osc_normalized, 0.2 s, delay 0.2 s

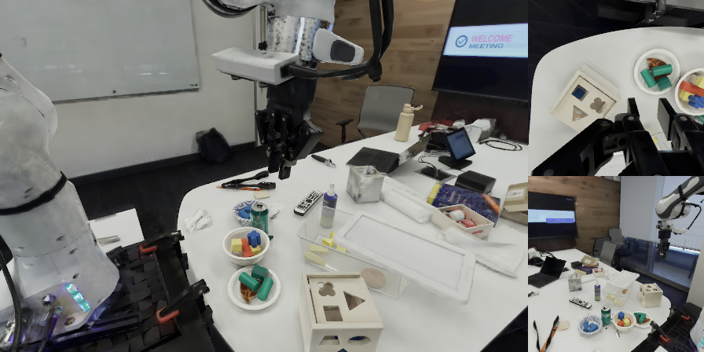R 360 -171 447, -11 2 -99, -11 99 3, 24. Camera 133 -493 636, 46 76 -46, 85 -52 0

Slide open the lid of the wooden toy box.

[0.051, -0.043, -0.170, -0.010, -0.016, -0.006, 0.99]
